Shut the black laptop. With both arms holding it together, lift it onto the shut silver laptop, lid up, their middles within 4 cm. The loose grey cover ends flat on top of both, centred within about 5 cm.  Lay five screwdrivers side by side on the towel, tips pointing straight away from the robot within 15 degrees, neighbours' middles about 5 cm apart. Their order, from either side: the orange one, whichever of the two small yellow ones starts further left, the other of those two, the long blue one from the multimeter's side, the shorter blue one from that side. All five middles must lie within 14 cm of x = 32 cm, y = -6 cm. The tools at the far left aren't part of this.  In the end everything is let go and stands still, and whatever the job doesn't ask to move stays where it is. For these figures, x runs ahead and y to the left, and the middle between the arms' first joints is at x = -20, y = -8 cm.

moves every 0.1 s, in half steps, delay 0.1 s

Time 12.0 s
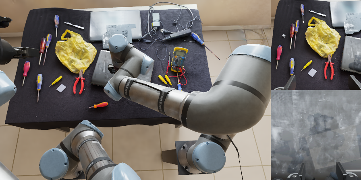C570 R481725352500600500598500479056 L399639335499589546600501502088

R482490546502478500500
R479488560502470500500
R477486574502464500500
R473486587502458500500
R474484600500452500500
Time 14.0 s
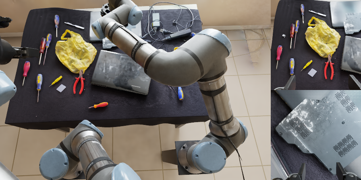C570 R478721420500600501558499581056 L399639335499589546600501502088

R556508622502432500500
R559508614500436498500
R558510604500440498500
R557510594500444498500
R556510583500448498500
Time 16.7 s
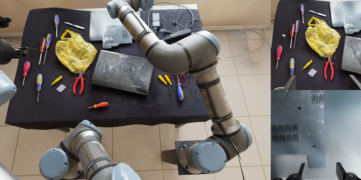C570 R496731451500600502497498600056 L399639335499589546600501502088

R500536498
R500528498
R500520498
R500514498
R500510498
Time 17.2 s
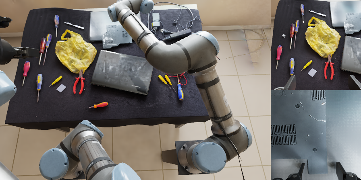C570 R496735450500600502497498600056 L399639335499589546600501502088

R500506500
R500504500500502500460
R500504500500502500460
R500502500500502500460
hold
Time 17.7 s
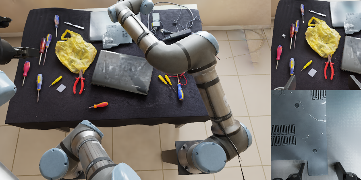C570 R496735451500600503497497600050 L399639335499589546600501502088

R500500496498500500460
R500498498498500500460
R500494498500500500460
R500492500
R500480500
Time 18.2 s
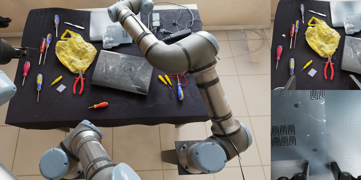C570 R496735451500600502497498600044 L399639335499589546600501502088

R500468500
R500456500
R500448502
R500444502
R500442502
R500442502
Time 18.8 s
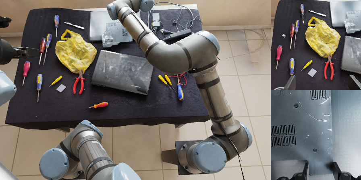C570 R496731450500600502497498600044 L399639335499589546600501502088

R500442502
R500454502
R500464502
R500476502
R500482502
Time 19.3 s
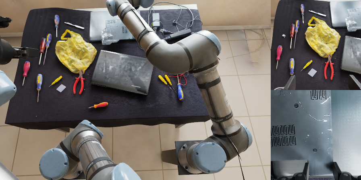C570 R496725450500600502497498600044 L399639335499589546600501502088

R500486502
R500488502
R500490502
R500492500
R500496500
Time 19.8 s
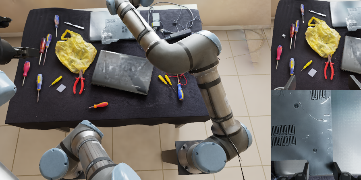C570 R496723451500600503498497600044 L399639335499589546600501502088

hold
hold
hold
R500504500
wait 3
R498502496
R495500487500502500490
R491498471498504500490
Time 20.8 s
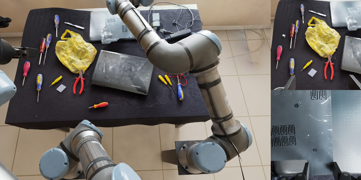C570 R496723451500600503497497600044 L399639335499589546600501502088

R488494450500508500490
R484486430500512500490
R483486407500514500490
R486486383500516500490
R490490362500518500490
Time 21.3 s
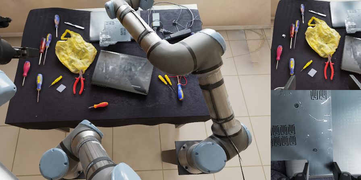C570 R494722441500600502502498600044 L399639335499589546600501502088

R499492343500520500490
R509498326500522500490
R521502313500522500490
R532506304500522500490
R542512302500522500490
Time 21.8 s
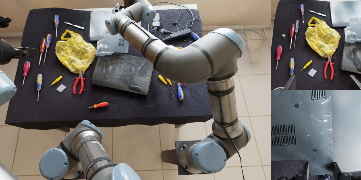C570 R495722419501600502512498599044 L399639335499589546600501502088

R550516303500522500490
R555520311502520500490
R557522326502518500490
R555522347502516500490
R547518375500512500490
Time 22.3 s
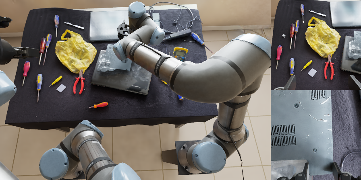C570 R502724391501600502522498597044 L399639335499589546600501502088

R537514408500510500490
R525508441500506500490
R514504465
R506502481
R503500490
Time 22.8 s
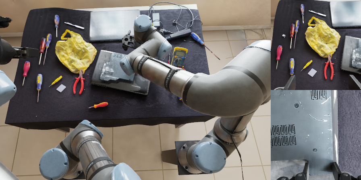C570 R507726378501600502527497596044 L399639335499589546600501502088

R501498494
hold
hold
hold
R500512502
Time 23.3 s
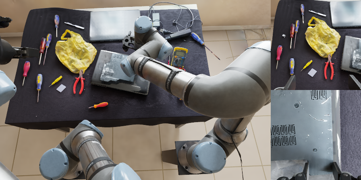C570 R507726377501600502527497596044 L399639335499589546600501502088

R500524502
R500532502
R500534502
R502528500
R502522500
R502516500
